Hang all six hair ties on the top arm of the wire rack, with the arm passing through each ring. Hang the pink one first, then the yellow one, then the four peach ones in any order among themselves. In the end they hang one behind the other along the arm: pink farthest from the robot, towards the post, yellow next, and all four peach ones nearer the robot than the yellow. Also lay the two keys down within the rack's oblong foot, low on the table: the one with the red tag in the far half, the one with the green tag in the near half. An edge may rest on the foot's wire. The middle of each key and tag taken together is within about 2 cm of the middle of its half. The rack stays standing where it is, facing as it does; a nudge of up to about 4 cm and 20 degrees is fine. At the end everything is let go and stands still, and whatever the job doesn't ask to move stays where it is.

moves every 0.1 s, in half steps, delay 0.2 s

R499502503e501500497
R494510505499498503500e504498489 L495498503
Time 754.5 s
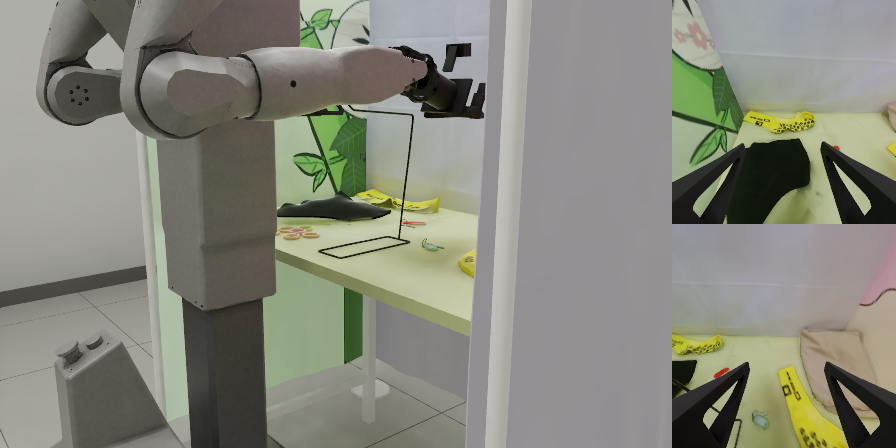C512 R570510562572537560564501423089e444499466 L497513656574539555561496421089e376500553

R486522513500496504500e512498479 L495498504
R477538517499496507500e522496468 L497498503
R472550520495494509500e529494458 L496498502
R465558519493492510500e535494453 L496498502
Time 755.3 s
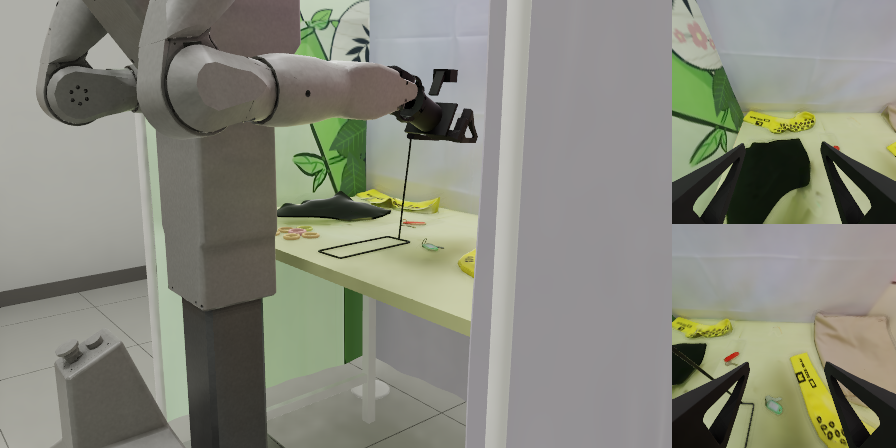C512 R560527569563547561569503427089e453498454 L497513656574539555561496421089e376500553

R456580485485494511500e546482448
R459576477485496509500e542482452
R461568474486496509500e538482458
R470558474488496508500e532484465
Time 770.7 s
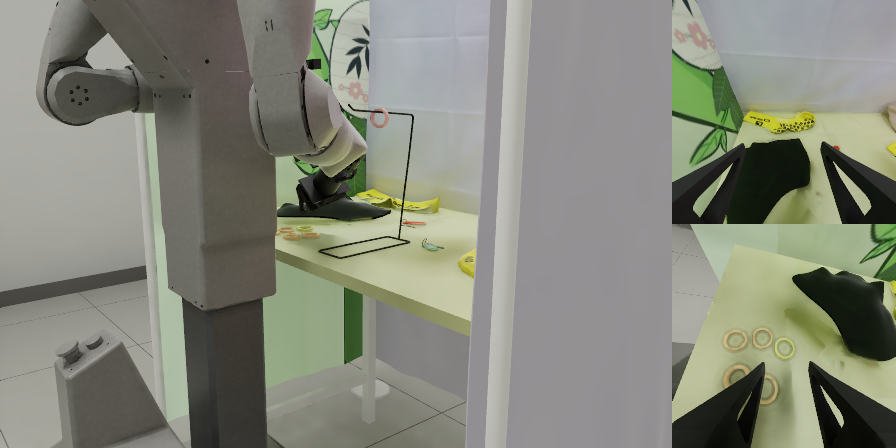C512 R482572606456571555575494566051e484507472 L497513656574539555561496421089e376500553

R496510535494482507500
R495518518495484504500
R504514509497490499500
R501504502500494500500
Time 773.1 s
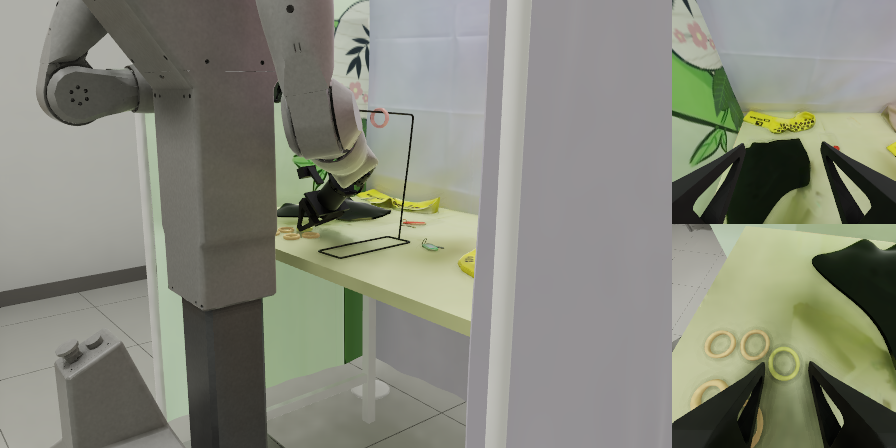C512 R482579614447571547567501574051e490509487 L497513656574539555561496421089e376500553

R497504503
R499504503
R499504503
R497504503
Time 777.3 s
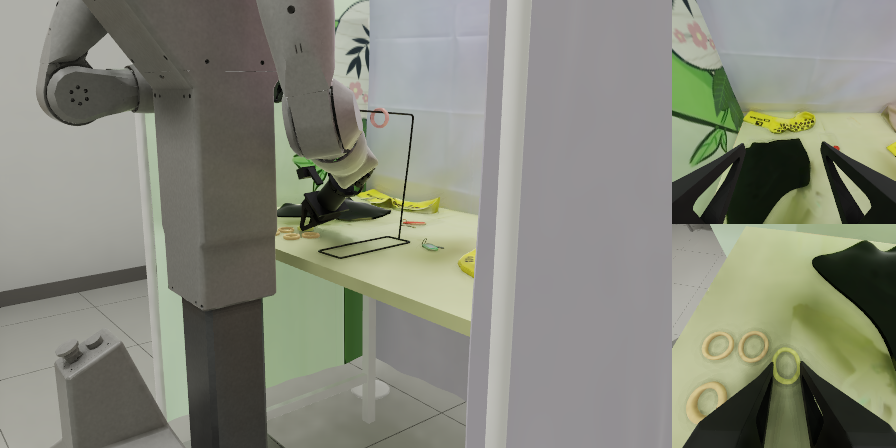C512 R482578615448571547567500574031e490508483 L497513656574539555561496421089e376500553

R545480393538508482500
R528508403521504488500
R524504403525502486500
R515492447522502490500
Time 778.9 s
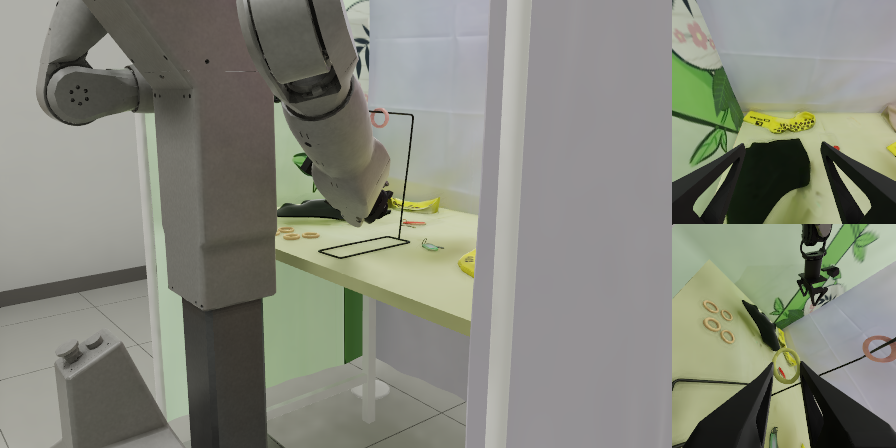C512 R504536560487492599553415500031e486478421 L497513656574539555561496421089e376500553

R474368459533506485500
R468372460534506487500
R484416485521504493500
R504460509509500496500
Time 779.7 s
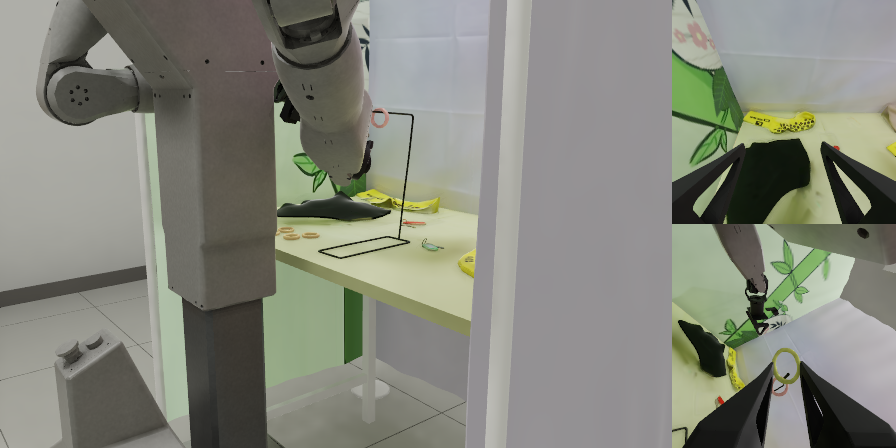C512 R501505554489465593541413472031e487467412 L497513656574539555561496421089e376500553

hold
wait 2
R508500503
R516498501
R526498512
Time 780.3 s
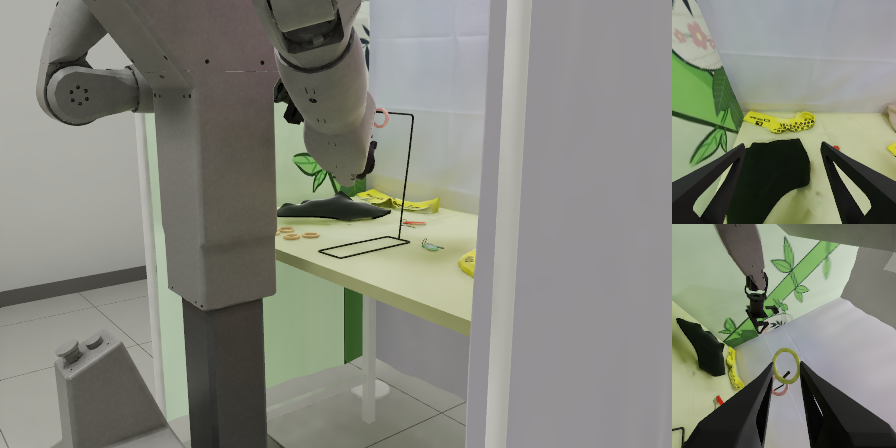C512 R501505554489465593541413472031e488469413 L497513656574539555561496421089e376500553

R531502525
R532506531
R532508531e493534528
R540514539e495542537
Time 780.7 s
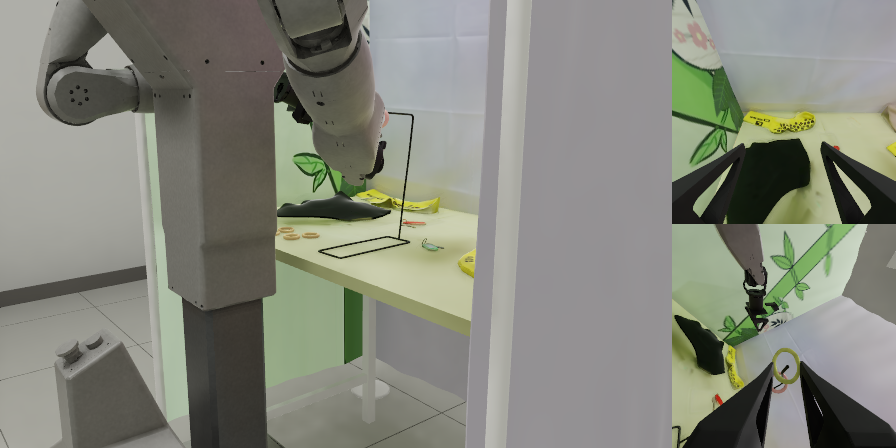C512 R507506558488465593540413473031e489472416 L497513656574539555561496421089e376500553

R547518549
R555512556
R555504556
R538500540
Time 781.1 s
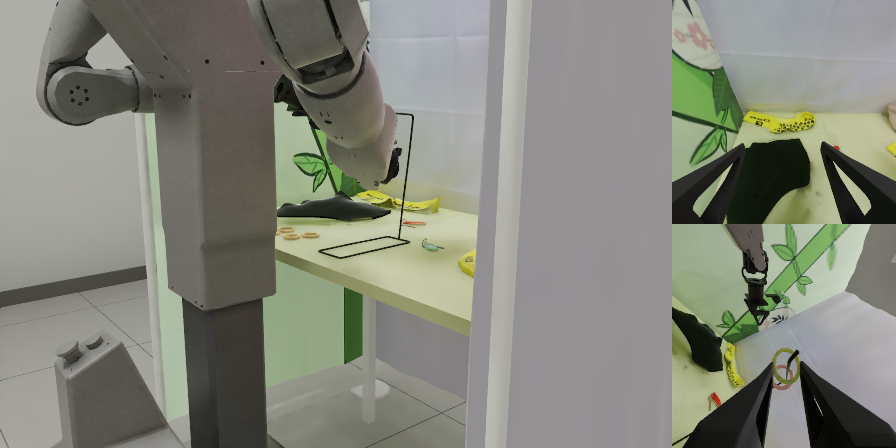C512 R515510566489466593541413473031e489479422 L497513656574539555561496421089e376500553

R521500526
R507500510e520500504
Re517496499
hold
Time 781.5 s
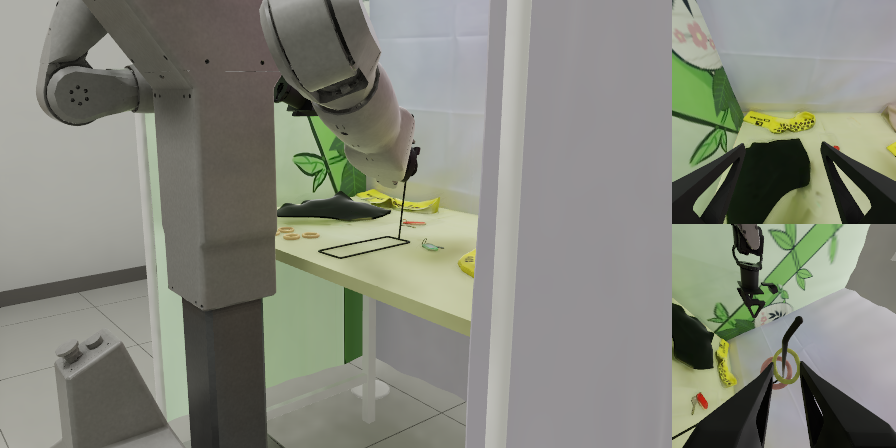C512 R520510572489465593541413472031e492483428 L497513656574539555561496421089e376500553

R505498497
R504498500
hold
hold
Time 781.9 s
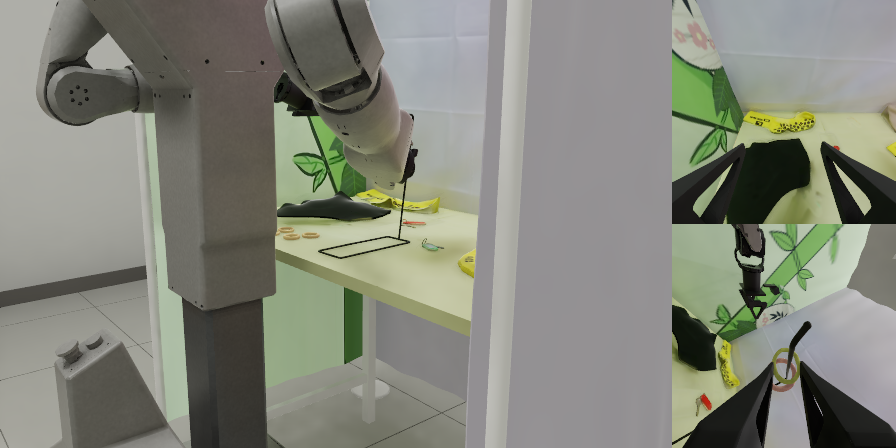C512 R520510572488465593541413473031e493483428 L497513656574539555561496421089e376500553

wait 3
R500500500500500500525
R500500500500500500525
R500500500500500500516
hold
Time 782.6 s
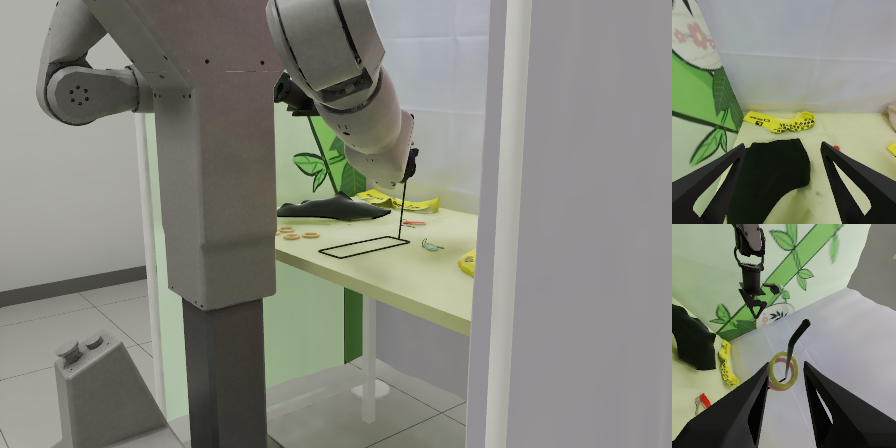C512 R520510572488465593541413473053e493483428 L497513656574539555561496421089e376500553

hold
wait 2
R510508498
R520518495
R533542491498500501496
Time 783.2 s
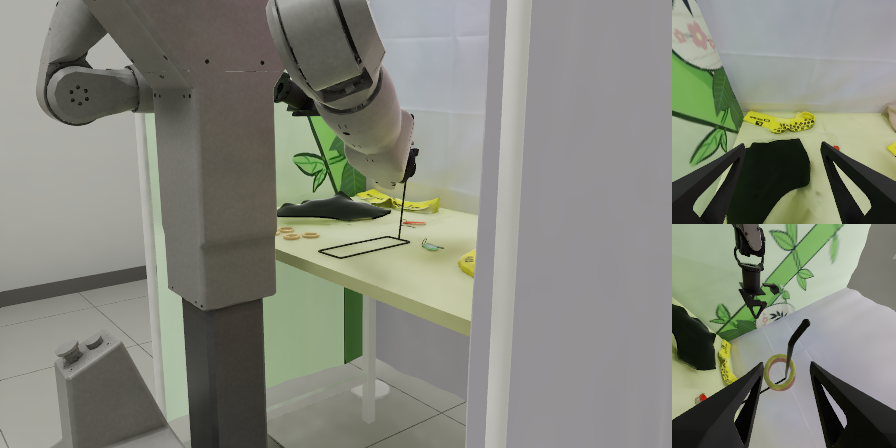C512 R520510572489465593541413472055e494484428 L497513656574539555561496421089e376500553

R541558488
R499582483493504503500
R451596481489508505500e470508503
R411606479486508509500e449508499
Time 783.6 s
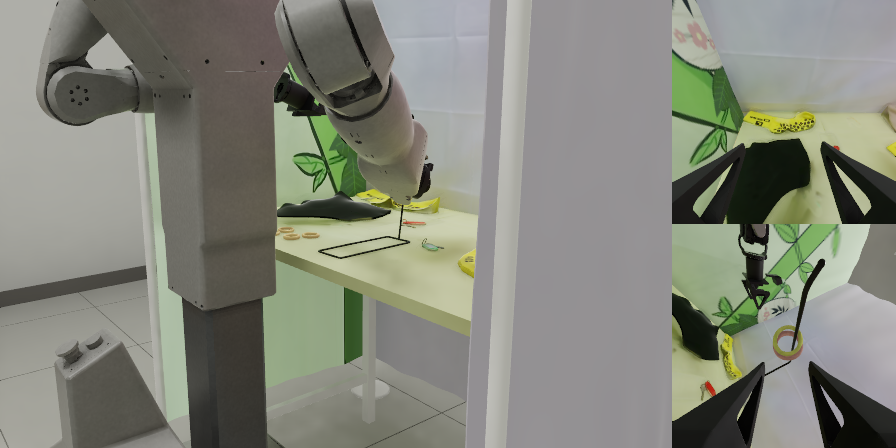C512 R529520569490467594540412473052e494485430 L497513656574539555561496421089e376500553

R403612476484504512500
R428596487478504515500
R438580500474502514500
R448562515468498517500
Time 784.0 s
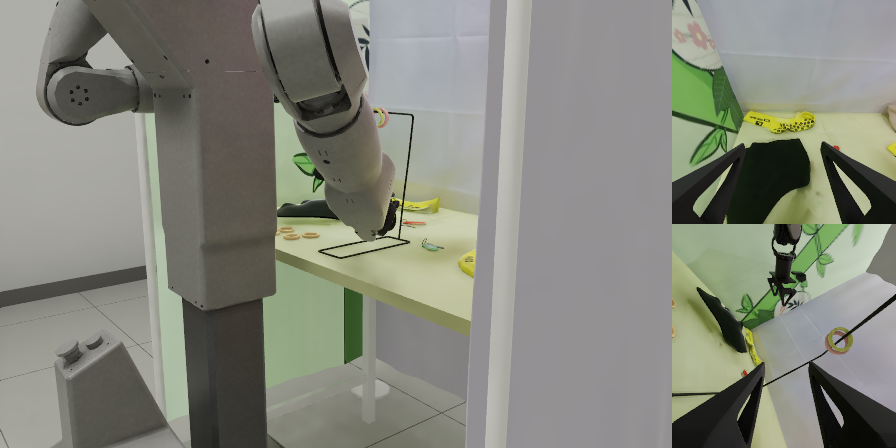C512 R511541565496478597546413482052e487486430 L497513656574539555561496421089e376500553

R452556520465496520500
R458546528463494524500
R461542531461494525500
R462532537459492526500
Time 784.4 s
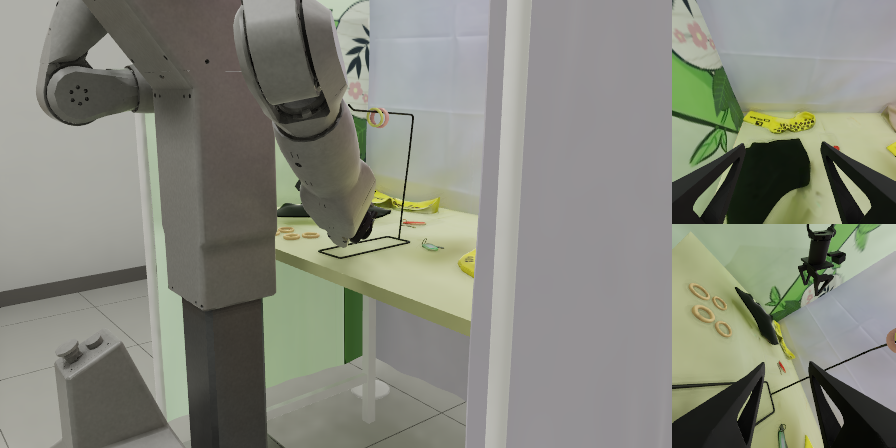C512 R503555569494507600558419509052e483487431 L497513656574539555561496421089e376500553

R467528542456490525500
R473524548456488525500
R484518556457490526500
R485516558457490526500
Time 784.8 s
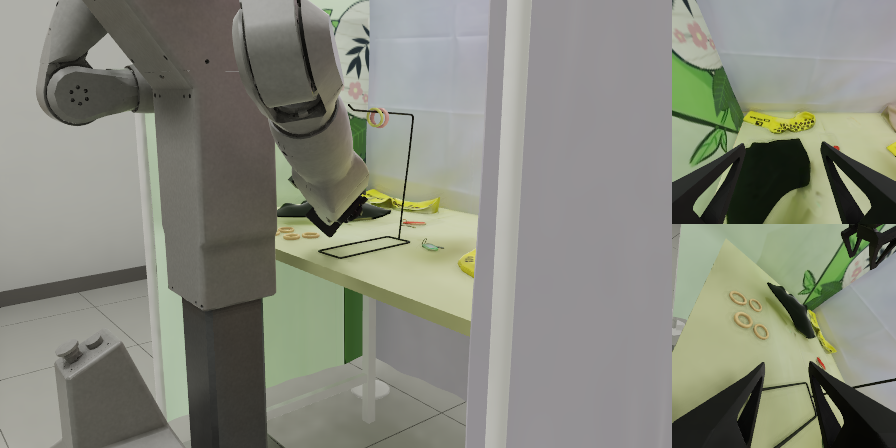C512 R496563575485534593569437535052e483489434 L497513656574539555561496421089e376500553

R481514559455490527500
R479516560455488527500
R485516562457488526500
R487516561458488524500
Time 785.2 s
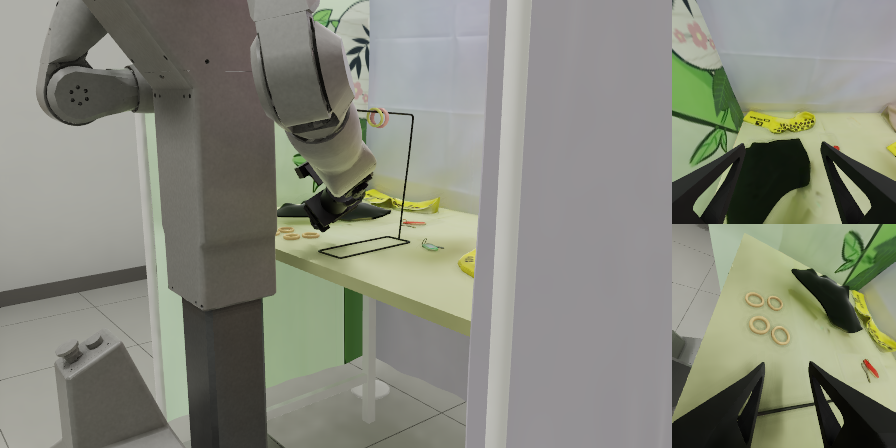C512 R491568583469559574576468557052e487495445 L497513656574539555561496421089e376500553

R488520556460488523500
R488516545474484514500
R493516536485482507500
R496512520495484503500
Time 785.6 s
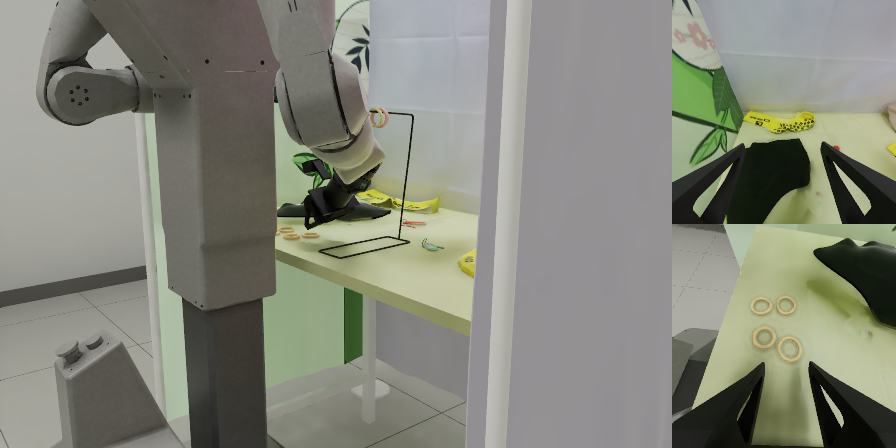C512 R488572592453571552573498569052e492502460 L497513656574539555561496421089e376500553

R501512506498490501500
R498508501
R496504500
R495500498
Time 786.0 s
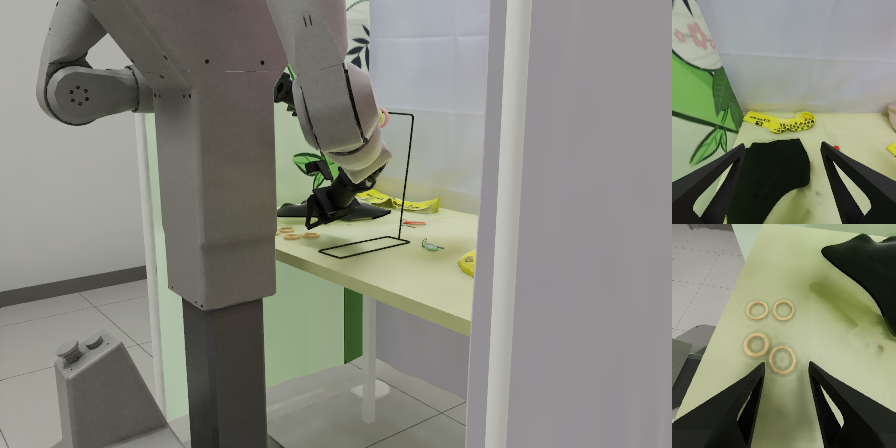C512 R488574595448571548568500574052e496504467 L497513656574539555561496421089e376500553

R495500498
R495500498
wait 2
R493508503
R487518506
R487520506
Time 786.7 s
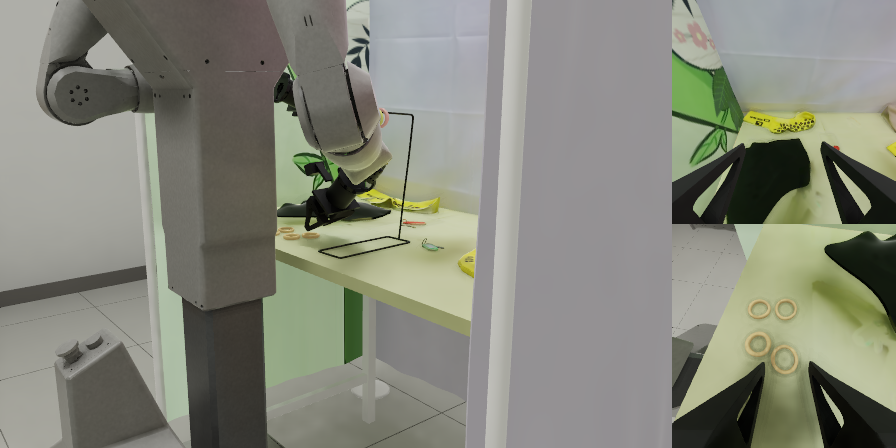C512 R487575595448571547567500574052e496504468 L497513656574539555561496421089e376500553

R489516510
R495510509
R498508505
R501506506
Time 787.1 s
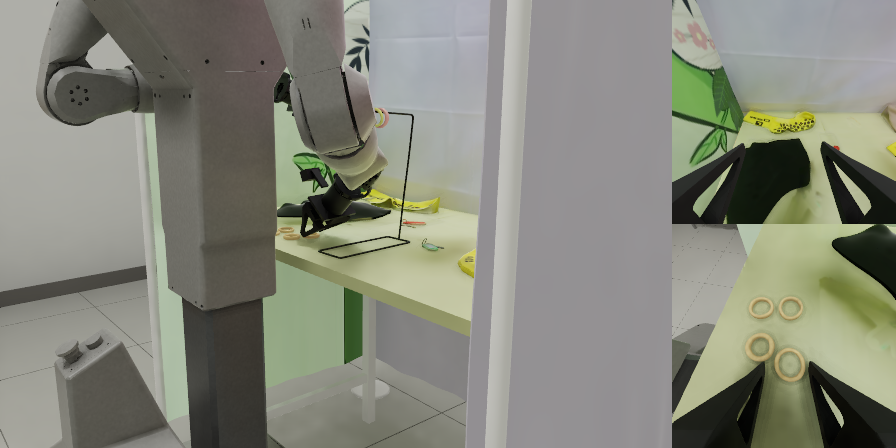C512 R485578595447571546567501575052e494505469 L497513656574539555561496421089e376500553

R501506506
R501504506
R501506506
R501506506502500499480
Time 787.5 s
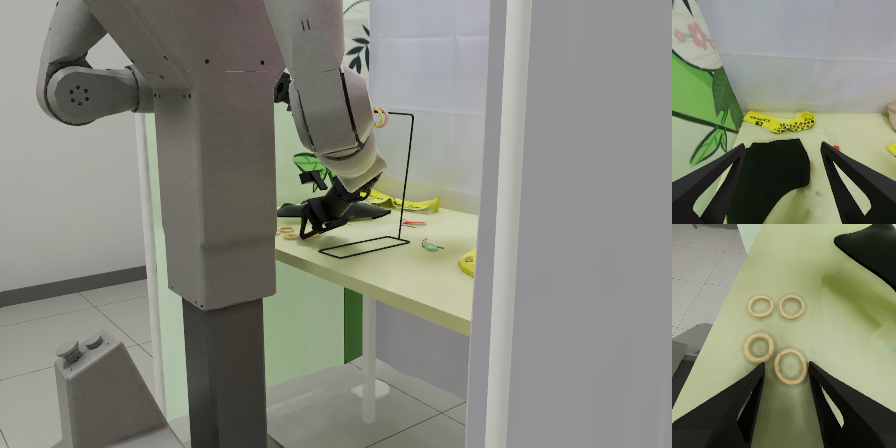C512 R485579595447571546566501575052e494505469 L497513656574539555561496421089e376500553

R501506506501502497480
R504504509503504497489
R510502513504506494500
R510502513502506495500
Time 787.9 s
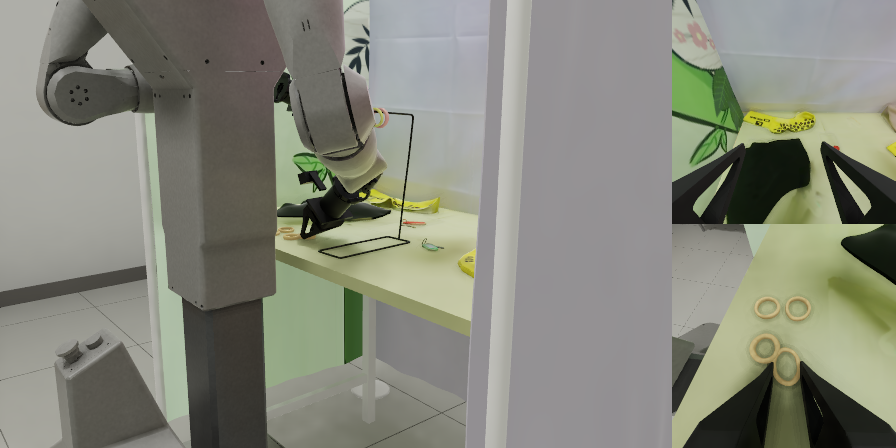C512 R484579595445571545565502576031e494505470 L497513656574539555561496421089e376500553

R508502507
R510488502
R513474499503504497500
R525454473518506492500
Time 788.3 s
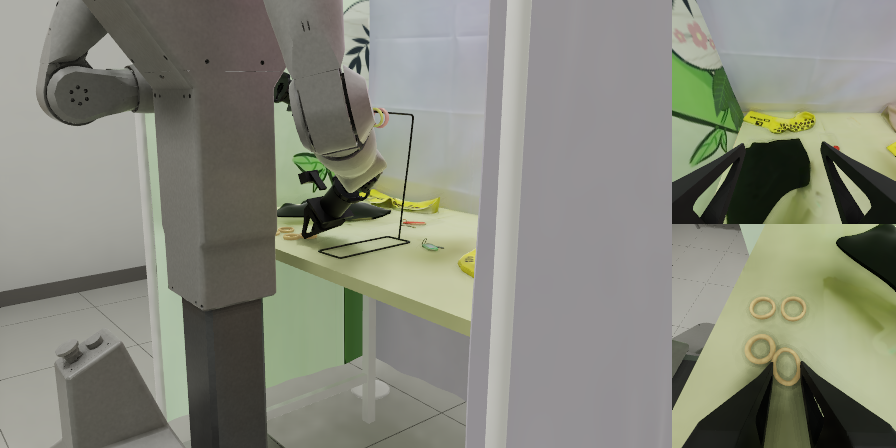C512 R484579595447571545566501575031e494504468 L497513656574539555561496421089e376500553

R539444447532508488500
R547458410538508482500
R525486425523506487500
R521484422527506487500
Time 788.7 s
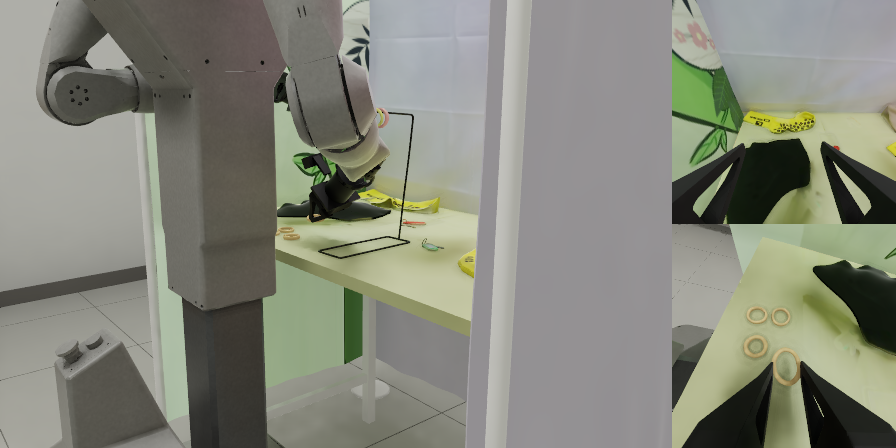C512 R492567588457563564569477569031e494499454 L497513656574539555561496421089e376500553

R533466428543510483500
R524468443532506488500
R526488418526506486500e510444422
R534460425544510482500e505440421
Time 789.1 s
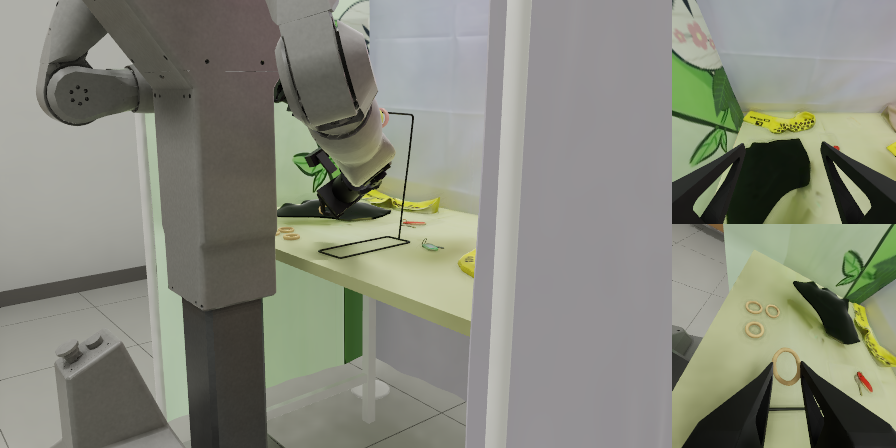C512 R498562577465552578569458559031e493491438 L497513656574539555561496421089e376500553

R531438415553510480500
R522442408545508479500
R510432421545510479500
R497414435546512481500
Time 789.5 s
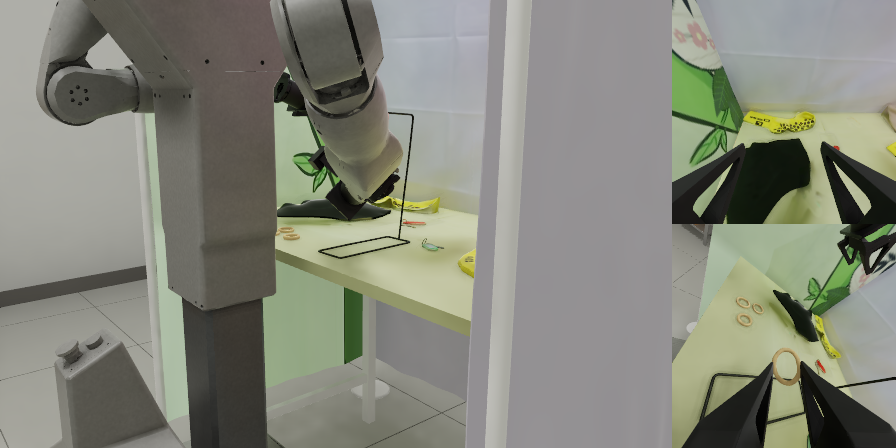C512 R505551564477526594563431534031e493480425 L497513656574539555561496421089e376500553

R483400448547510483500
R470386459545510483500
R469376466544510482500e493452461
R465366472545510483500e499456465
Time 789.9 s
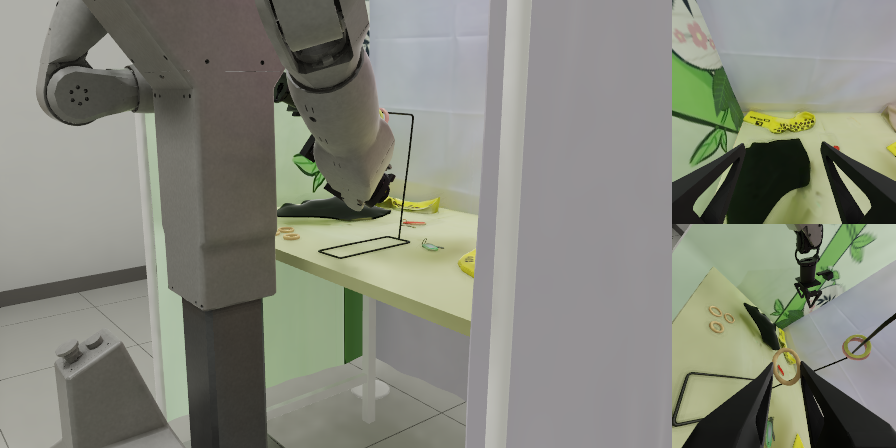C512 R504531555486494599553415503031e488471415 L497513656574539555561496421089e376500553

R465370472542508481500
R496412495529508487500
R508458516515504495500
R520490524505504497500
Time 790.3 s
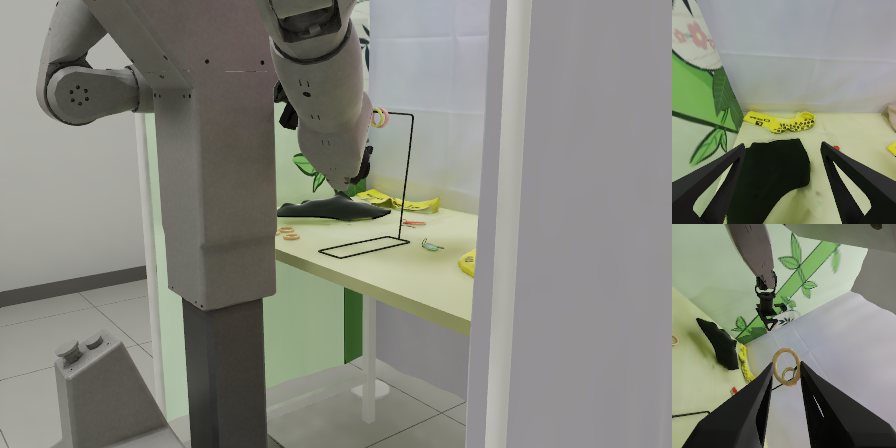C512 R499506551490467594542413474031e486466411 L497513656574539555561496421089e376500553

R521494521
R514500511
R509500505
R504500500
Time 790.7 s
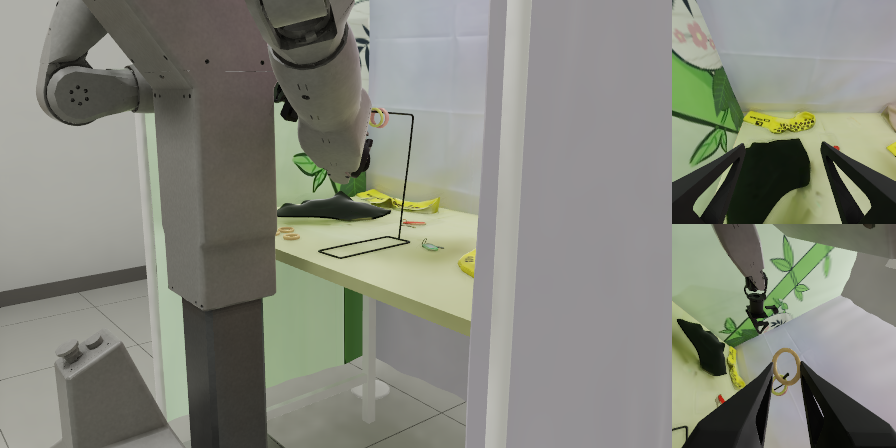C512 R501505554490466593541413472031e486467412 L497513656574539555561496421089e376500553

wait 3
R509500500
R518500501
R528502513
R531502525
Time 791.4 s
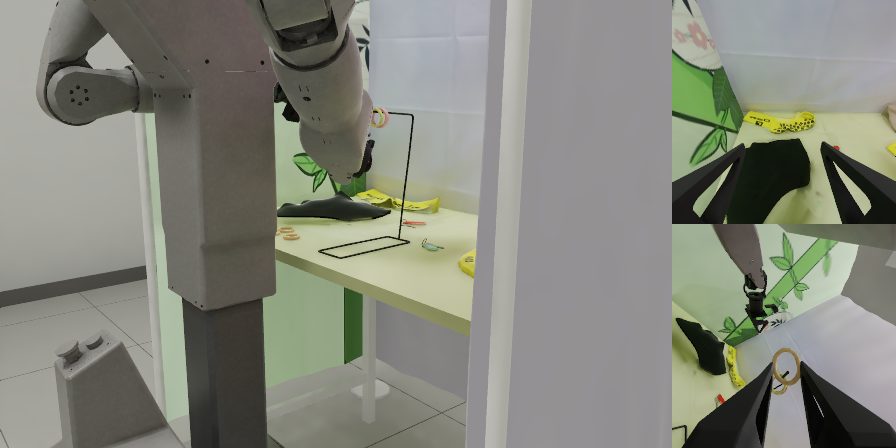C512 R502505554491465593541413472031e486469413 L497513656574539555561496421089e376500553

R532506531
R530508532e496536530
R536514534e496540535
R537518538
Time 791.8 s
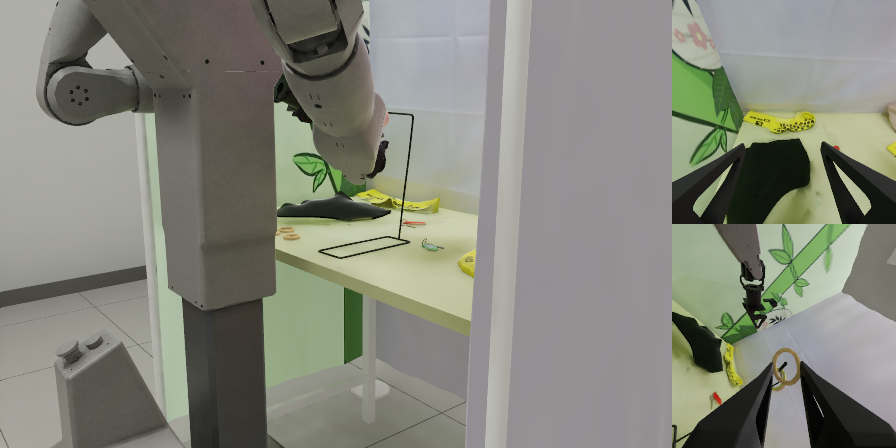C512 R509506559490466594541413472031e487473417 L497513656574539555561496421089e376500553

R542512542
R543504544
R529500533
R518498520
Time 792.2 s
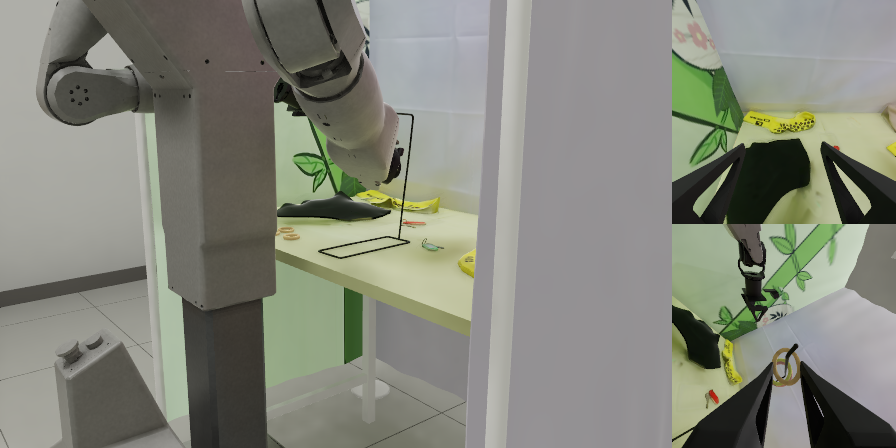C512 R516509566491466594541413472031e488479423 L497513656574539555561496421089e376500553

R506502508
R499504503e512500501
R496502502e511498499
hold
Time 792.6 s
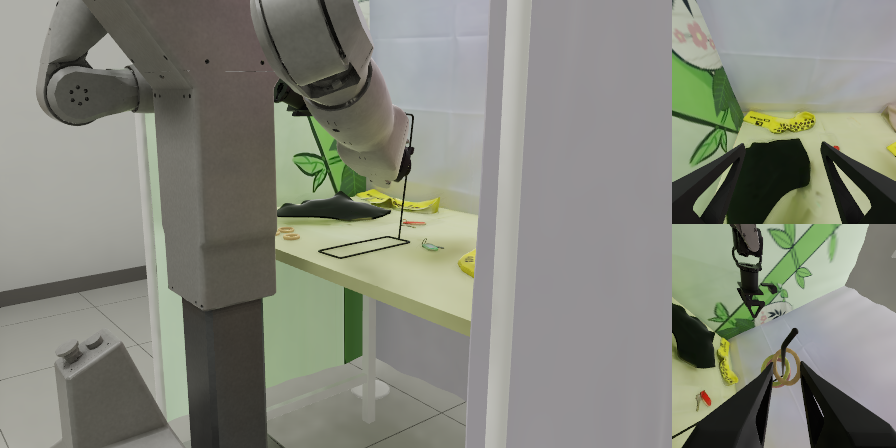C512 R518509569491465593541413472031e490482425 L497513656574539555561496421089e376500553

R504498498
R504498498
hold
hold
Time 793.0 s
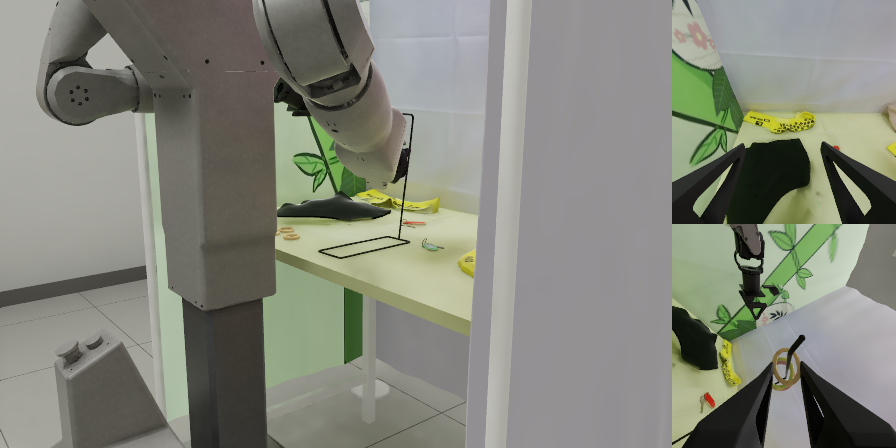C512 R518510569491466593541413472031e490482425 L497513656574539555561496421089e376500553

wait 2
R500500500500500500525
R500500500500500500525
R500500500500500500515
hold
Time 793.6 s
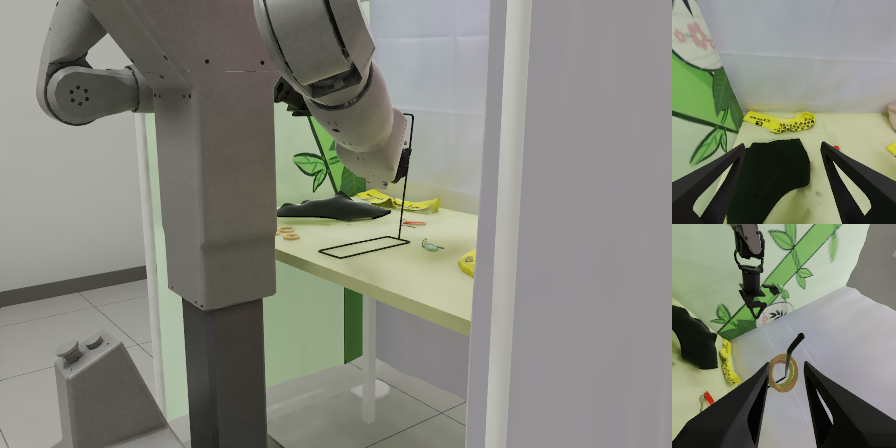C512 R518510569491466593541413472054e490482425 L497513656574539555561496421089e376500553

hold
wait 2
R511510499
R522520496
R535544495500500500496
